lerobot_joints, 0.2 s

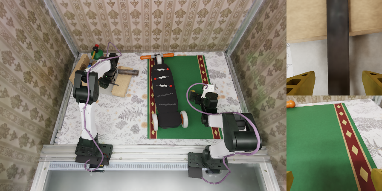R joints 5 89 20 43 5 4, 377 -287 82, 90 -2 -43, -2 -100 -1, 93. L joints -6 126 95 -56 -23 -81, 433 330 39, 9 39 -92, 97 -23 0, 55. Camera -149 -9 938, 48 7 -87, 10 -99 -3
{"right_j1.pos": 5.0, "right_j2.pos": 88.5, "right_j3.pos": 20.4, "right_j4.pos": 42.8, "right_j5.pos": 5.4, "right_j6.pos": 3.6, "right_grip.pos": 100, "left_j1.pos": -5.6, "left_j2.pos": 126.1, "left_j3.pos": 95.3, "left_j4.pos": -55.9, "left_j5.pos": -23.4, "left_j6.pos": -81.1, "left_grip.pos": 60}

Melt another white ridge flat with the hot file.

{"right_j1.pos": 5.0, "right_j2.pos": 88.5, "right_j3.pos": 20.4, "right_j4.pos": 42.8, "right_j5.pos": 5.4, "right_j6.pos": 3.6, "right_grip.pos": 100, "left_j1.pos": -5.6, "left_j2.pos": 126.1, "left_j3.pos": 95.3, "left_j4.pos": -55.9, "left_j5.pos": -23.4, "left_j6.pos": -81.1, "left_grip.pos": 16}
